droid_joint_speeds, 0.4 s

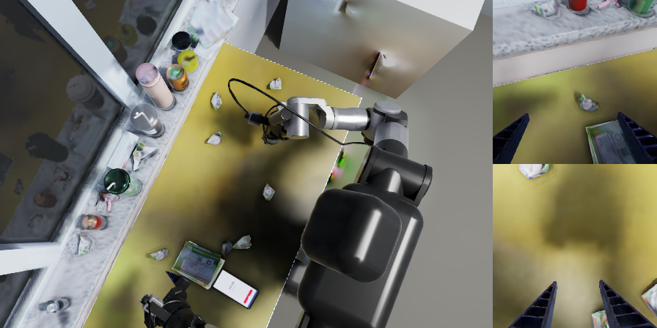R joints -5 -44 8 -118 -37 81 -73, 341 -310 73, 38 5 -92, 14 -99 0, 50. L joints -2 29 22 -125 46 74 101, 435 318 223, 77 -21 -61, -26 -97 1, 103. Camera 253 53 1429, 7 -16 -98, -91 -41 0

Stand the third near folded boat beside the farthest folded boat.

[0.42, -0.19, -0.22, -0.19, -0.21, -0.17, -0.23, 0.52, 0.00, 0.00, 0.00, 0.00, 0.00, 0.00, 0.00, 0.00]
